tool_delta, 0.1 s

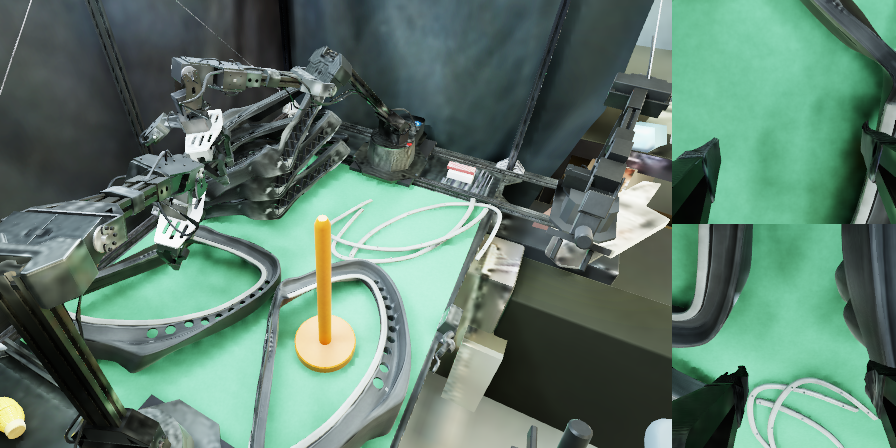R -223 516 716, 13 99 0, -2 0 100, 59. L -303 611 579, -32 94 10, 10 -7 99, 74. Camera 723, 0 68 73, 100 -1 0

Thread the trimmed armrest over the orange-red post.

R480532478501490491501 L475534495496508508501
